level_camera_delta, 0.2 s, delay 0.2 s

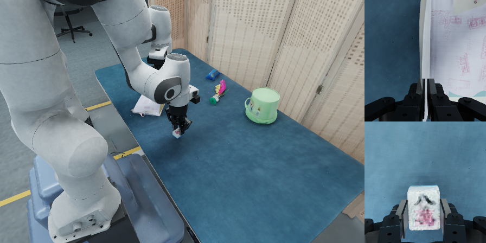R -21 631 632, -1 100 0, 71 0 -70, 30. L -93 549 884, -1 100 1, -98 -1 20, 3. Camera 692, -1 68 73, 100 1 0

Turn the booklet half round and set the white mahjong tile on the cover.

R493476494500501499485 L487497470499545500497
